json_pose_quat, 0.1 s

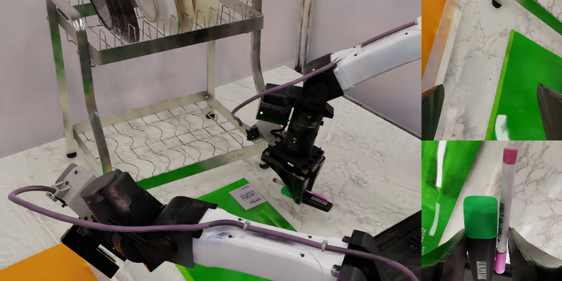R 211 -77 77, 18 8 -98, 34 -94 -2, 36. L 217 319 170, 89 -11 -44, 15 -84 53, 84. Camera -481 626 826, 69 -48 -54, -57 -82 0
{"right": {"position": [0.211, -0.077, 0.077], "rotation": [0.025, -0.980, -0.172, -0.097], "gripper": 0.036}, "left": {"position": [0.217, 0.319, 0.170], "rotation": [0.194, 0.823, 0.209, 0.491], "gripper": 0.084}}

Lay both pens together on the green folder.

{"right": {"position": [0.222, -0.030, 0.090], "rotation": [0.044, -0.965, -0.238, -0.097], "gripper": 0.000}, "left": {"position": [0.216, 0.319, 0.170], "rotation": [0.195, 0.823, 0.209, 0.491]}}
